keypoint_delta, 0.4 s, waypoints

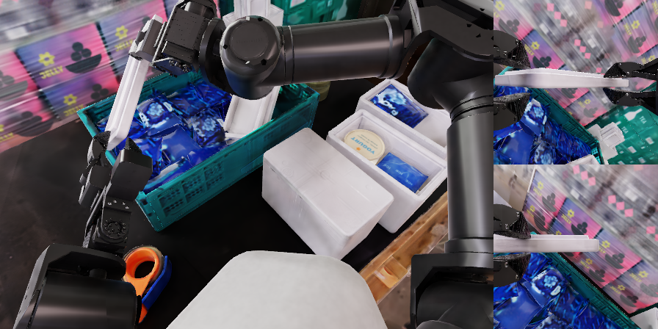R -207 382 564, -51 58 64, 78 62 7, 19. L -258 468 424, -19 14 97, 81 59 7, 32. Camera 804, 0 79 61, 100 0 0

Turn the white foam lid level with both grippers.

R499500499508504502497495501 L500500502482486499518513503
